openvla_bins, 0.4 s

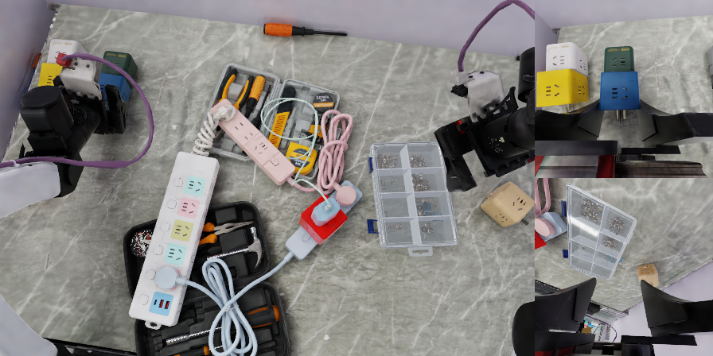R 342 -9 691, -11 16 98, 91 -37 17, 87. L -320 -155 837, 13 -71 69, 98 17 -1, 60. Camera 787, 0 -30 -95

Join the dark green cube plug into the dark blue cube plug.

154 134 134 121 129 104 253 129 131 137 128 127 128 126
